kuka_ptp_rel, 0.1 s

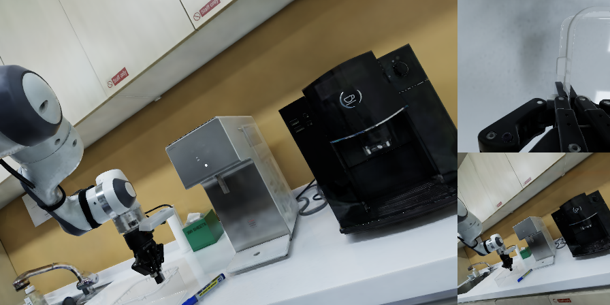R joints 15 35 13 -89 -9 124 -62, 631 311 60, 1 0 -100, -100 -4 -1, 5. Camera 31 -296 272, 93 36 3, 33 -82 -46

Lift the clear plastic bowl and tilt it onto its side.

PTP_REL {A1 1.71, A2 -2.13, A3 -1.02, A4 -2.16, A5 -3.16, A6 1.91, A7 4.61}
GRIP(0.0)
